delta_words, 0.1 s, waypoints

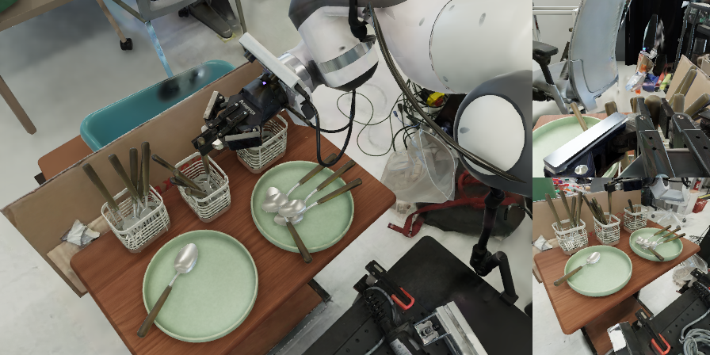R -109 612 468, -76 16 -63, -63 0 77, 15. Camera 822, 0 84 55, 100 0 0

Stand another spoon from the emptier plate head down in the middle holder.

R up 2 near 2 tipaway 0 open 15
